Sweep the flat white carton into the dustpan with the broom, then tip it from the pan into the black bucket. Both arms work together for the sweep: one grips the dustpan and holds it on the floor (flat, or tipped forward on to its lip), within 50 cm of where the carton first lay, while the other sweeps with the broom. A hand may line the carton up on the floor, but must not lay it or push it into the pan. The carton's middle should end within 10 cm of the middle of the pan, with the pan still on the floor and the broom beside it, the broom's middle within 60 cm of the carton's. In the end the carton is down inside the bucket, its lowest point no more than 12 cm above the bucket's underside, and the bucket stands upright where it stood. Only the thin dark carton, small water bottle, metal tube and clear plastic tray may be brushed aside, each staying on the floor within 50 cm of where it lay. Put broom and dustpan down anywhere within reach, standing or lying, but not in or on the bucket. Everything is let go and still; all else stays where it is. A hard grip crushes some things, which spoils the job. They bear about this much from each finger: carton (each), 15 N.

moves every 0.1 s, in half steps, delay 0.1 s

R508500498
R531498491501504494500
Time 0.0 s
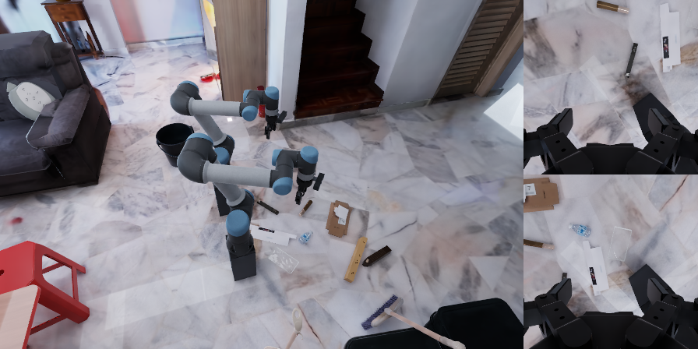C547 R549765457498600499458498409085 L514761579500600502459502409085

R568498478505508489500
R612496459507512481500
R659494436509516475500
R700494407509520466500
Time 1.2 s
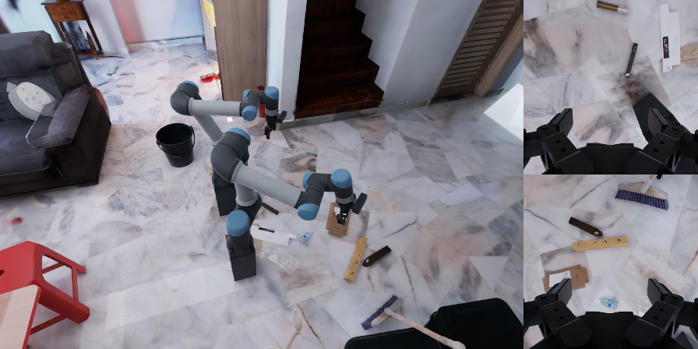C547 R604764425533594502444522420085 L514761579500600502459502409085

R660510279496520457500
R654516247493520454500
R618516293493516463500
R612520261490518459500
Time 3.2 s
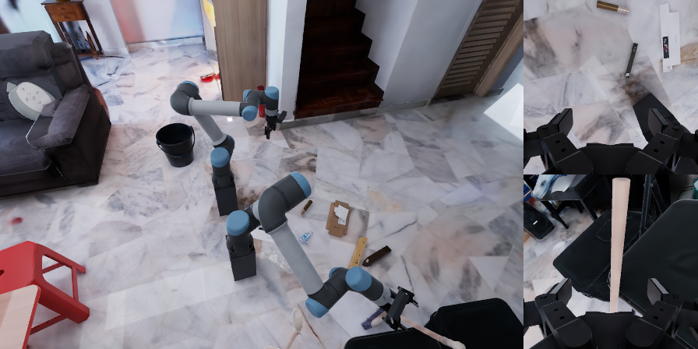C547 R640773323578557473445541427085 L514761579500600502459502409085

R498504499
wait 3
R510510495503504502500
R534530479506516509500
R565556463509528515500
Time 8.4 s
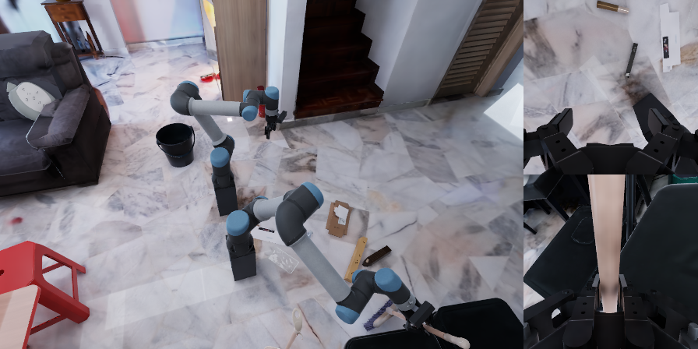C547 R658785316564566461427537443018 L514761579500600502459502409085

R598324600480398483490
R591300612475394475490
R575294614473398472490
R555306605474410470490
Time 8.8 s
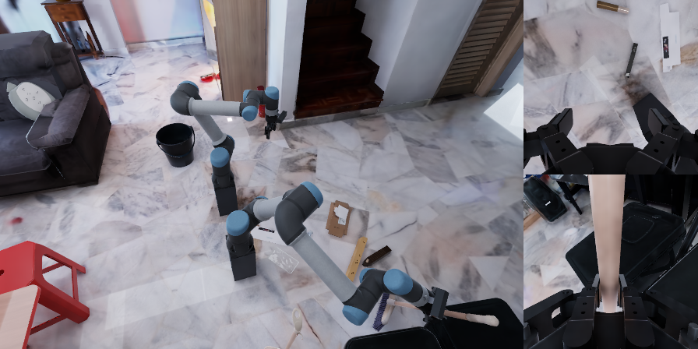C547 R670767328578561487459535416018 L514761579500600502459502409085

R536342583479432473490
R519390556485454482490
R508430533491474488490
R504458517495486492490
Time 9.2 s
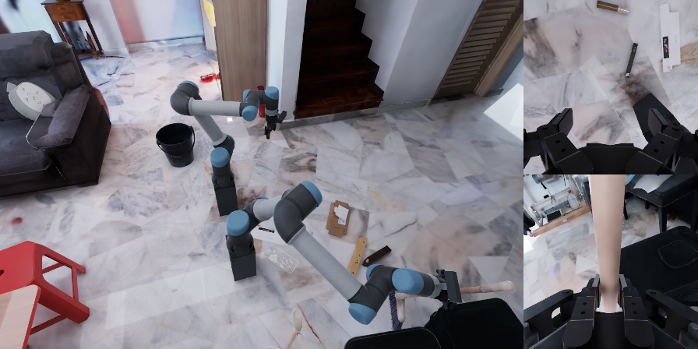C547 R676748339585552508491530405018 L514761579500600502459502409085

R500476507498494496490
R499484502
R498488499
R498490499
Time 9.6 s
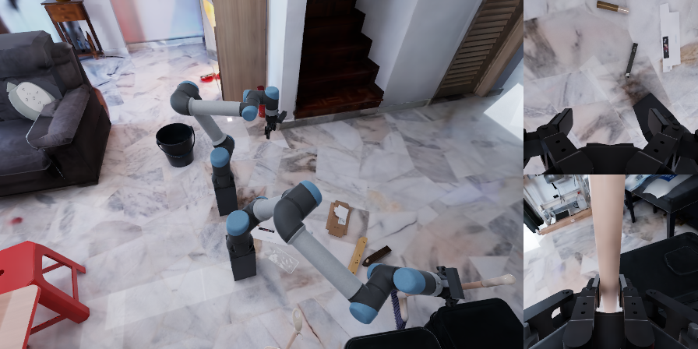C547 R676745340586550511496529404018 L514761579500600502459502409085

R499492497
R499496497
hold
hold
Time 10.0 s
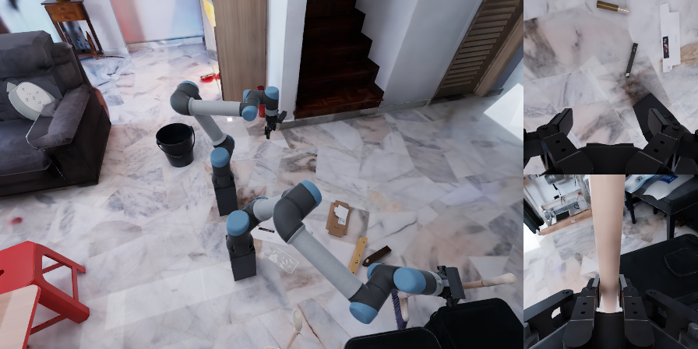C547 R676744340586550511496528404018 L514761579500600502459502409085

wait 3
R498502503
R491504511498496503490
R481508523497490505490
R468512541494484510490
R452518559493476512490
R433522578491470515490
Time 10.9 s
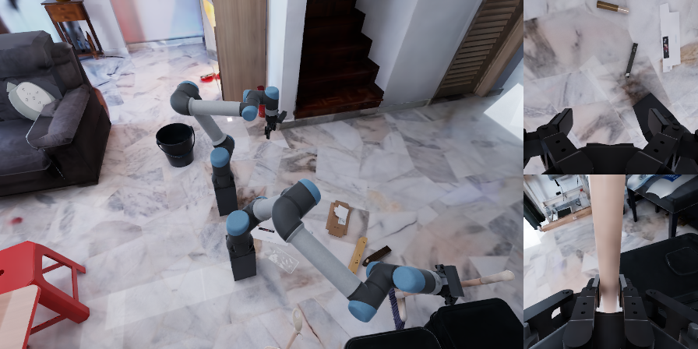C547 R674744342585552513499527404018 L514761579500600502459502409085

R417526597489464517490
R401528615489456517490
R385532633489452517490
R370534650492446516490
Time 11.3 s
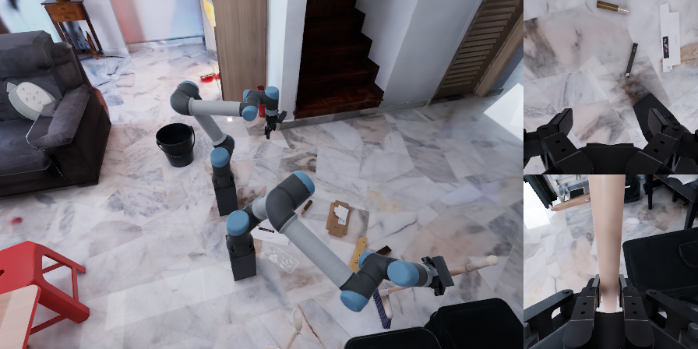C547 R665746353578558522511523403018 L514761579500600502459502409085

R356536665493442515490
R343536678495440511490
R332536688500438507490
R325536695502438504490
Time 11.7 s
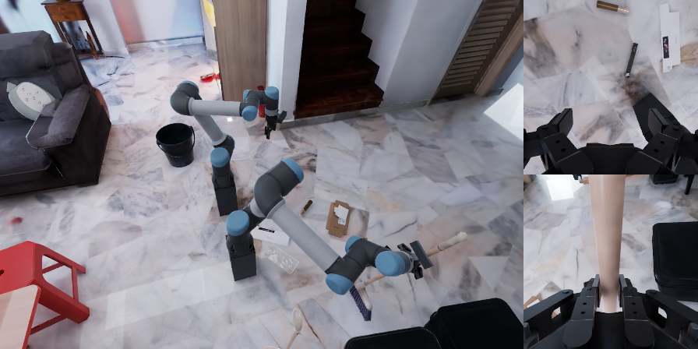C547 R649750371568564537532520407018 L514761579500600502459502409085

R364530651504452500490
R363528653507454497490
R359528655508454495490
R349528668510452492490
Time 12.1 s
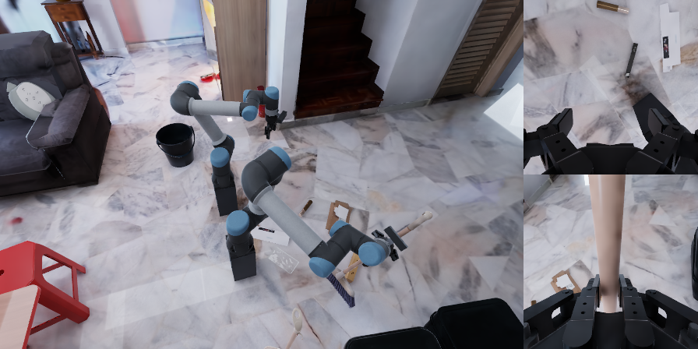C547 R631753392557564552552521417018 L514761579500600502459502409085

R341530677512452488490
R342528675513454487490
R349528668514458485490
R361526654514462485490
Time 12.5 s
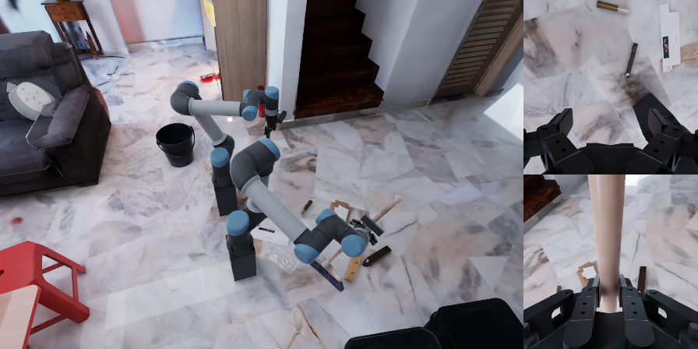C547 R613756412548559565568522430018 L514761579500600502459502409085

R375522637514468485490
R394520618513474487490
R416516594512480488490
R439514568510486492490
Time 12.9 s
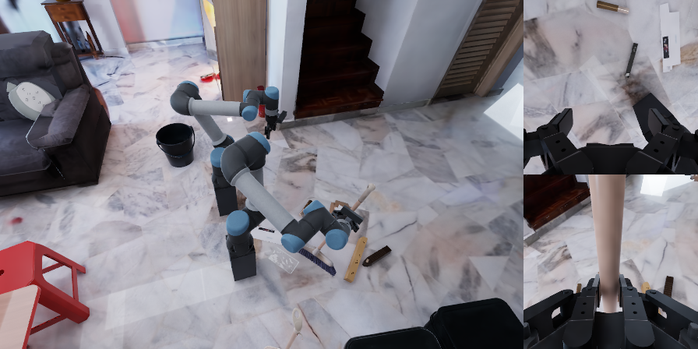C547 R598758428542553574578520441018 L514761579500600502459502409085

R461510544508492495490
R477508526504496498490
R487506513
R493506507
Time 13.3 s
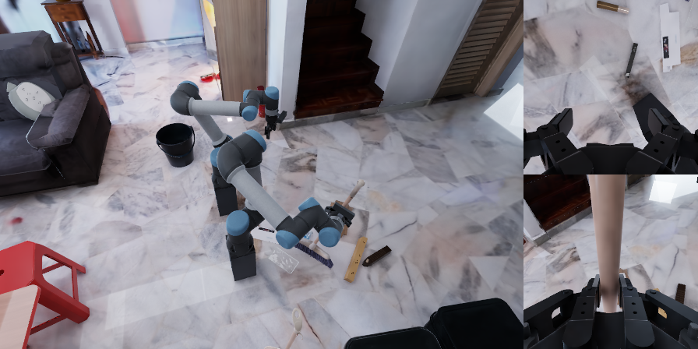C547 R592759434540550577581520445018 L514761579500600502459502409085

R497506505
R498506503
R498504503
R499504502
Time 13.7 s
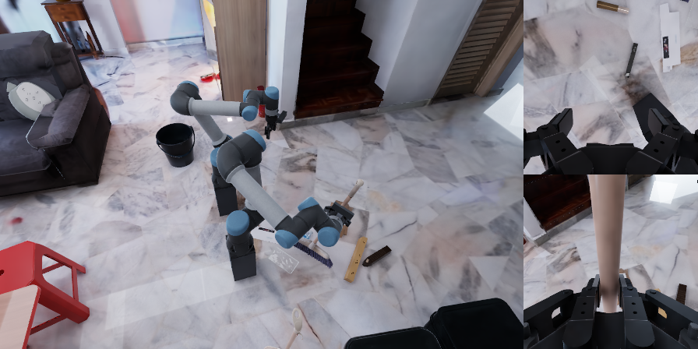C547 R591759435540549577582520446018 L514761579500600502459502409085

hold
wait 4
R502508504501498503490
R505518508
R507528511
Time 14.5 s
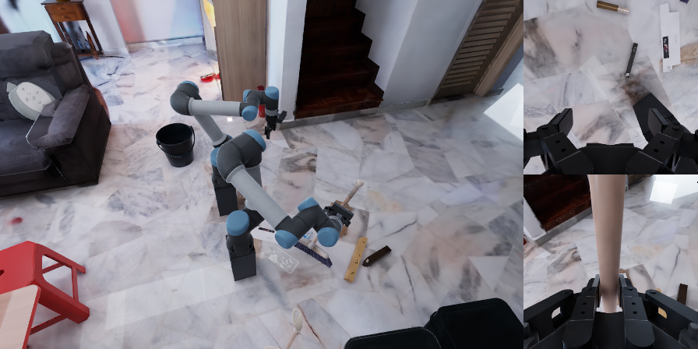C547 R591760436540549578581520446018 L514761579500600502459502409085

R509536512500496504490
R509542515500496504490
R509544515500496504490
R513540520
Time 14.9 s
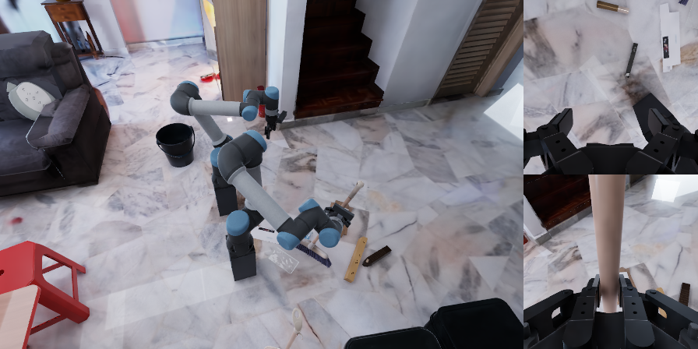C547 R592763437538550578582521447018 L514761579500600502459502409085

R518534525
R519528526
R522520530
R524514534
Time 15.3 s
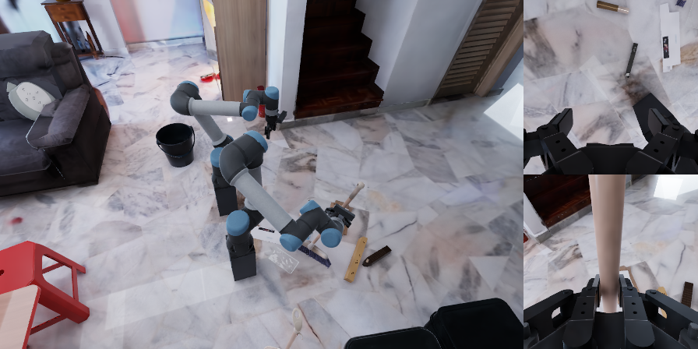C547 R594767439537550578582522447018 L514761579500600502459502409085

R522510533
R526508535
R527506536501498503490
R524504534
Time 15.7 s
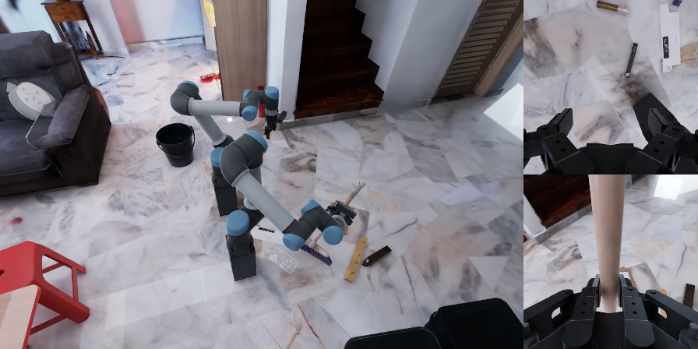C547 R597768443537550578582522447018 L514761579500600502459502409085

R526504535502496501490
R527502536502494501490
R525500532
R528498534
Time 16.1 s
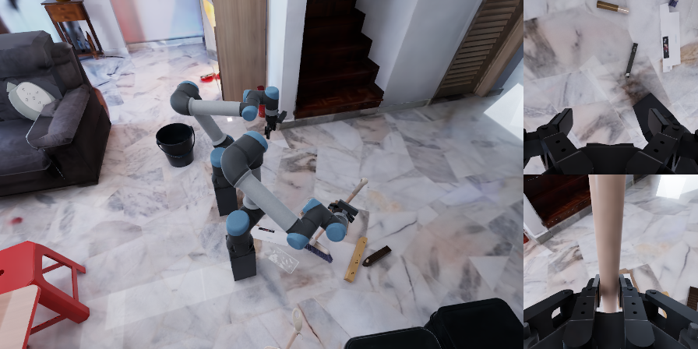C547 R600769447535550579583523449018 L514761579500600502459502409085

R528498534500494500490
R528498531
R529498532
R528498534500496500490
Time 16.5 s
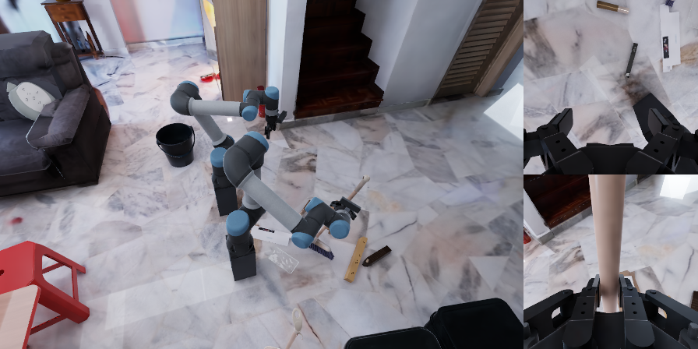C547 R603769451534550580584523451018 L514761579500600502459502409085

R528498531
R528498534500496500490
R528498534500494500490
R527498533
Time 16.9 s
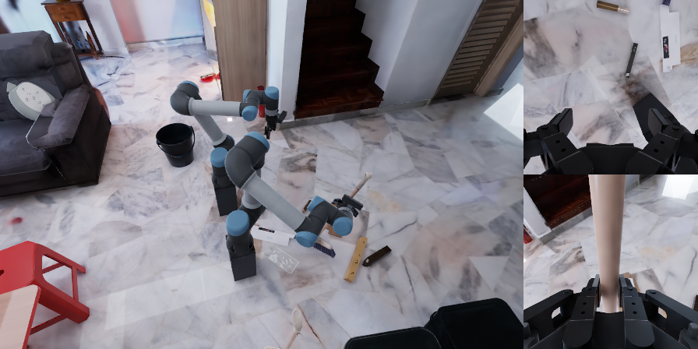C547 R605769455533550580584523452018 L514761579500600502459502409085

R528498534
R527498536500494500490
R527498533
R527498533
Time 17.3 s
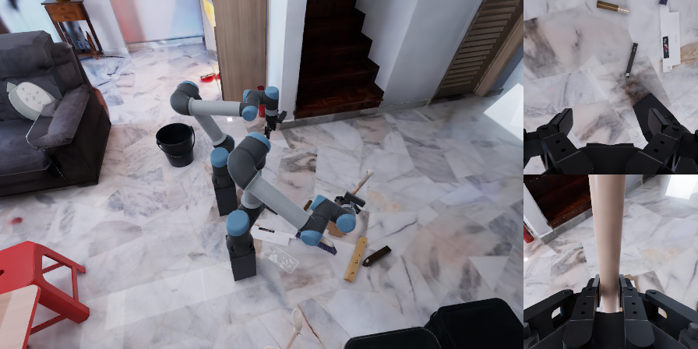C547 R609769459531550581586523454018 L514761579500600502459502409085

R527498536500494500490
R527498533
R527498536
R527498536500494500490
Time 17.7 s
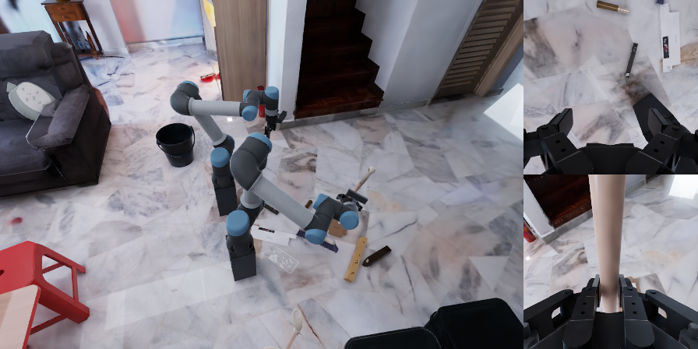C547 R612769463529550582587523455018 L514761579500600502459502409085

R527498533
R526498535
R526498537500496500490
R524498534
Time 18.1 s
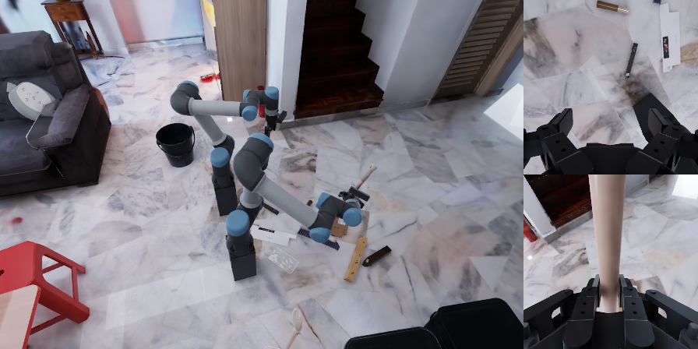C547 R614769467527550582587523457018 L514761579500600502459502409085

R525498536498494499490
R526498537
R526498535
R525498536500494500490
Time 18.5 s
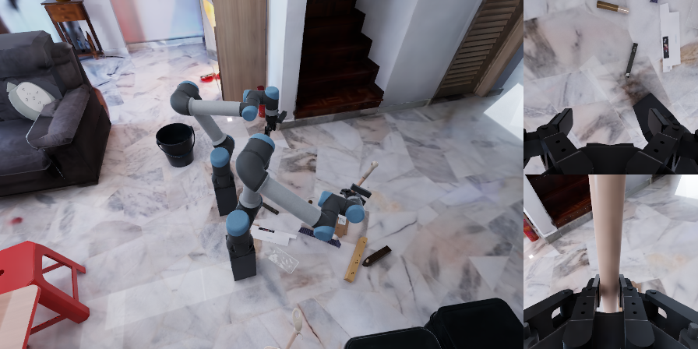C547 R617769472526550583588523459018 L514761579500600502459502409085

R526498537
R524498534
R525498536500496500490
R526498537500494500490
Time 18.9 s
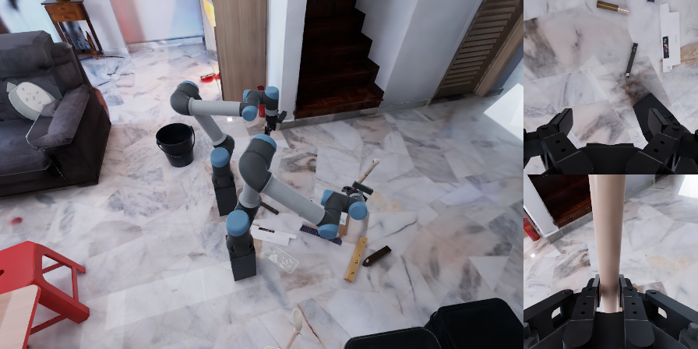C547 R620769476524550583589523460018 L514761579500600502459502409085

R523498535
R524498538
R525498539500494500490
R523498535
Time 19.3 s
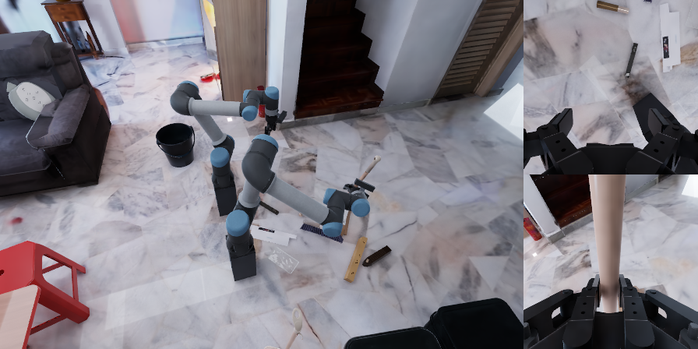C547 R622769480522550583590523462018 L514761579500600502459502409085

R524498538
R525498539500496500490
R523498535
R522498537500496500490
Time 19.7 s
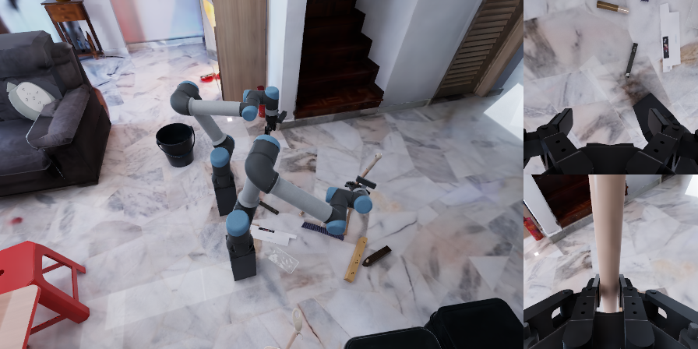C547 R624769484521550584590523464018 L514761579500600502459502409085

R522498537
R522498537500496500490
R517498529
R510488514
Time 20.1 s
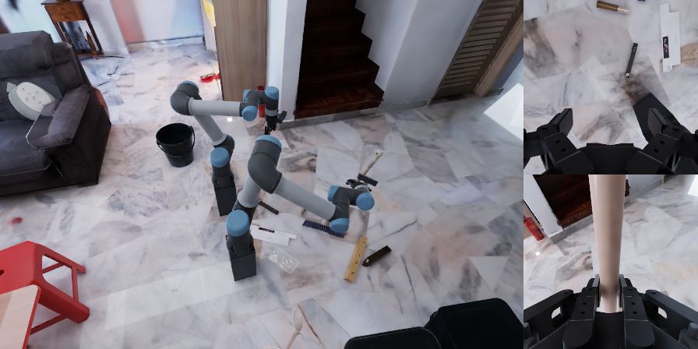C547 R627769489520550584591523465018 L514761579500600502459502409085

R504478500
R498470492
R496462488
R495454485
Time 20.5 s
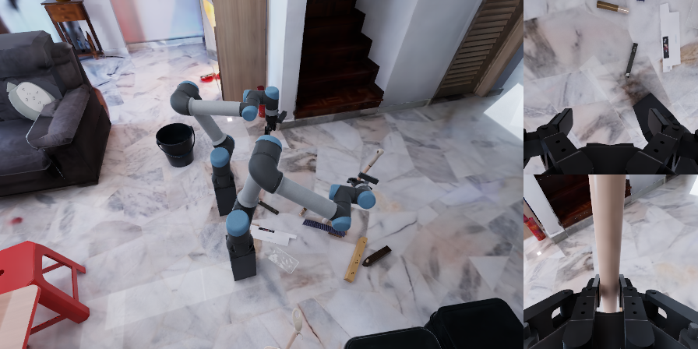C547 R627768490519550584591523466018 L514761579500600502459502409085

R494450482
R495450485499502497490
R496460488
R498472492
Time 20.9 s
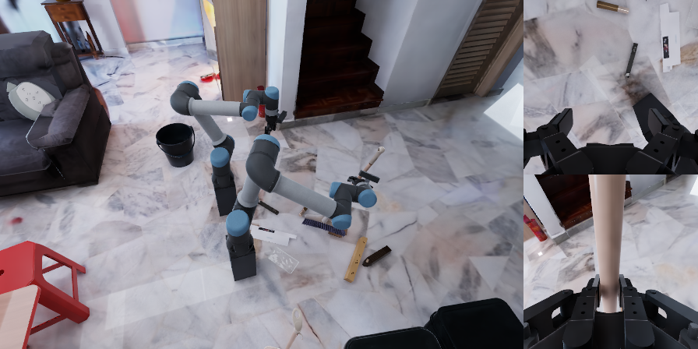C547 R627764488519550584591523466018 L514761579500600502459502409085

R500480493
R500486496
R502490497
R502492497
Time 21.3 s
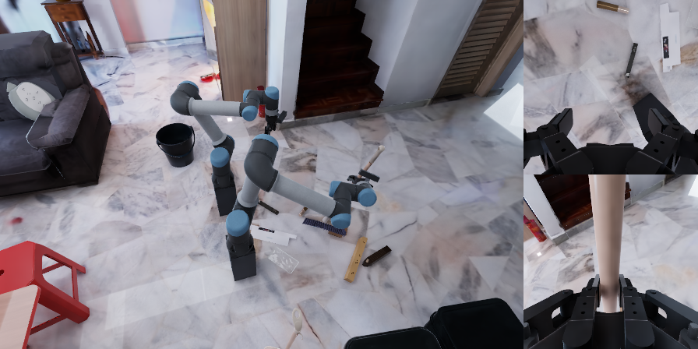C547 R626761488520550584591523465018 L514761579500600502459502409085

R502492497
R501494498
hold
hold
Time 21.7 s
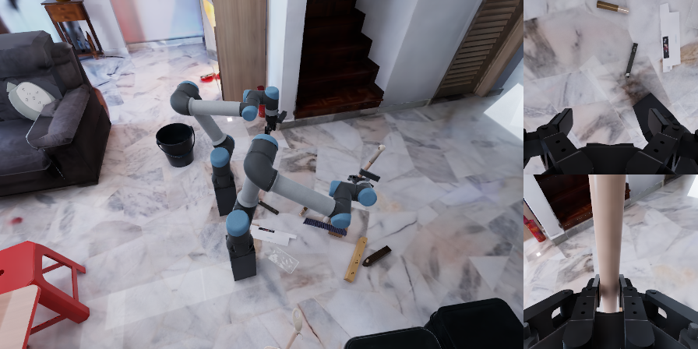C547 R626760487520550584591522465018 L514761579500600502459502409085

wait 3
R497500505
R489494517500494500490
R477486537497486501490
R458474561496476500490
R438460586492466498490
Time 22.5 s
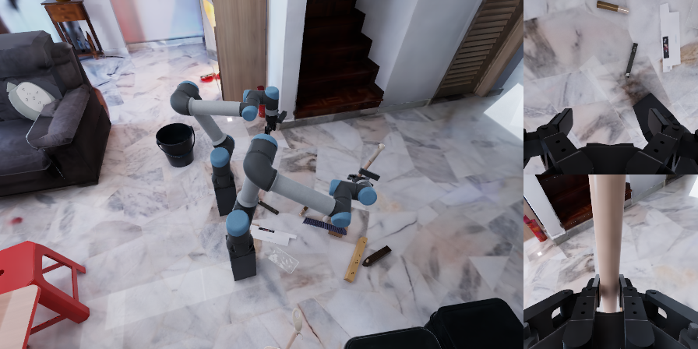C547 R625759489518551584592522467018 L514761579500600502459502409085

R415446607491456495490
R391434623491448495490
R365422635493440493490
R341410639494434491490
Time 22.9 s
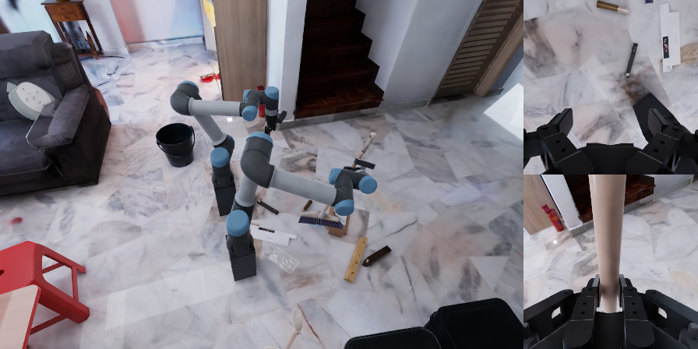C547 R616753500505553585596520481018 L514761579500600502459502409085

R320400640495430492490
R299394635498428492490
R339416601499444494490
R331414591500444496490
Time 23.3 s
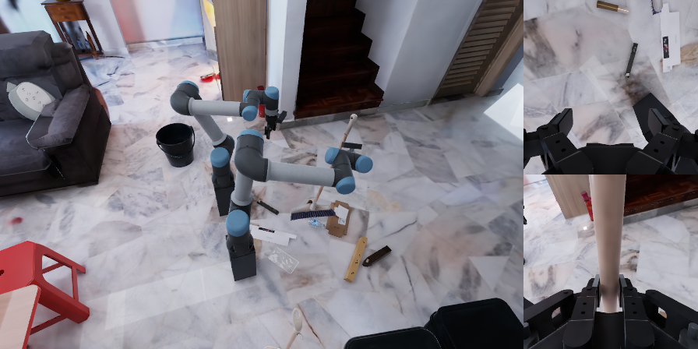C547 R599743515486555582598517505018 L514761579500600502459502409085

R323412581502442497490
R307404576505440496490
R297400570505438496490
R302404559507442497490
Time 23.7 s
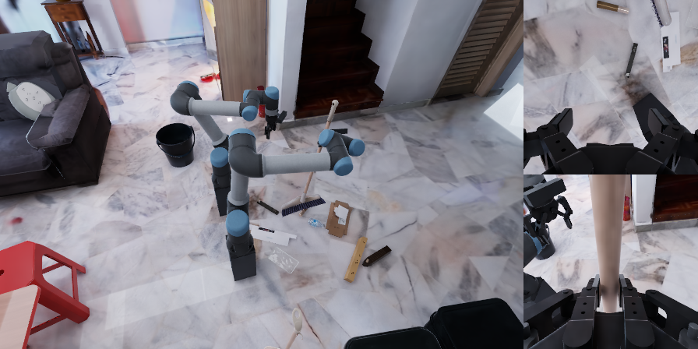C547 R576731527466555576594515531018 L514761579500600502459502409085

R320412544507448497490
R349428531506456499490
R387446520506468499490
R424466512503478499490
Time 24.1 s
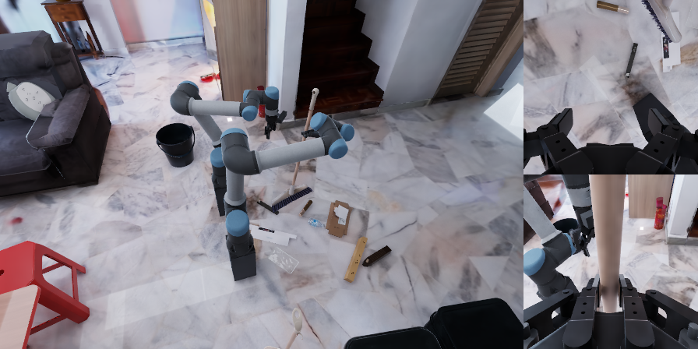C547 R554720533450553569585513551018 L514761579500600502459502409085

R456480506503488499490
R476490504500492500490
R487496502
R494500501
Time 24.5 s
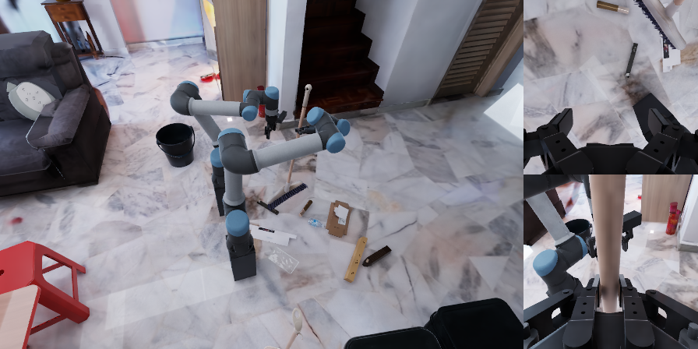C547 R548717534446553566581512557018 L514761579500600502459502409085

R496502502
hold
hold
hold
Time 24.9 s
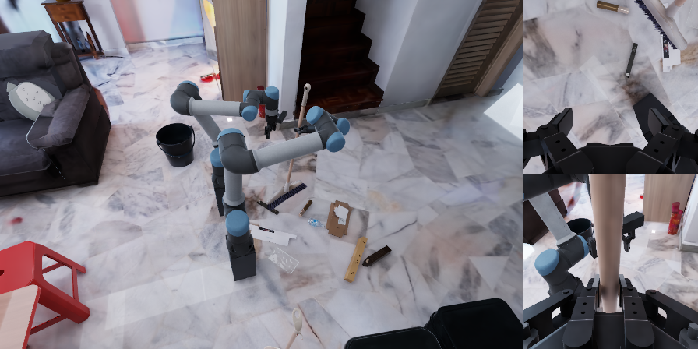C547 R547717534445553565581512558018 L514761579500600502459502409085

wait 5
L503504495497502501500
L516518482489506498500
L533538462479514496500
L552560438464522494500
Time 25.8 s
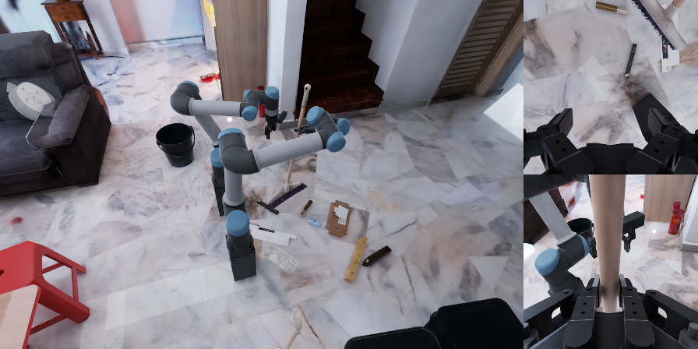C547 R547717535445553565581513558018 L515762578501600500458500409085

L569580418451532488500
L583594401439540481500
L589600390430546473500
L591598387423552464500
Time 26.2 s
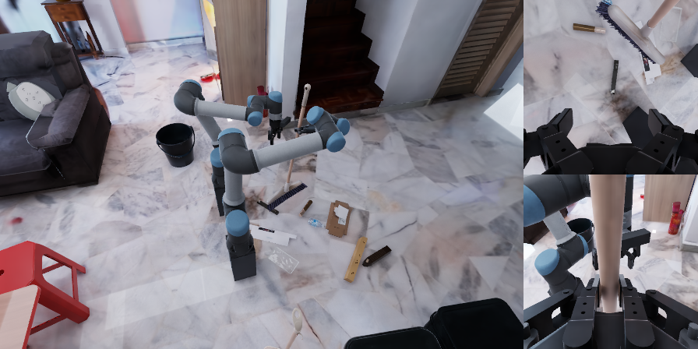C547 R547717535445553565581513558018 L522770569504598481447486416085

L584588390421554453500
L574574400421556444500
L557558411425554439500
L541540426431550434500
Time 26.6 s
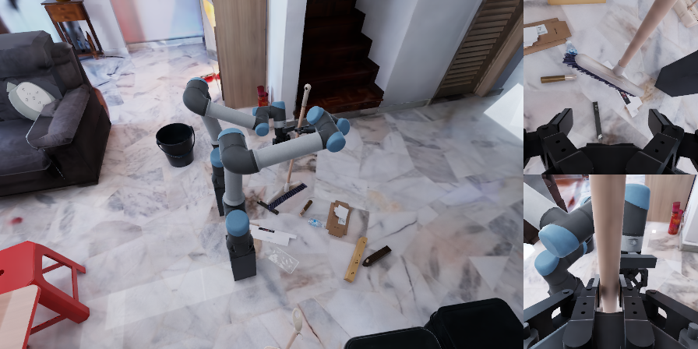C547 R547717535445553565581513558018 L533781555512585449427473437085

L525526440437544435500
L509512454445536438500
L499504467455528447500
L495500478467520458500
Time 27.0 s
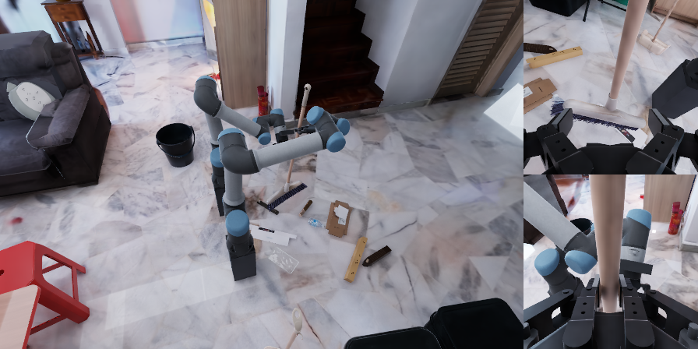C547 R547717535445553565581513558018 L537785547520564426411481459085

L494500487479512473500
L494500494488506485500
L497502498494504491500
hold
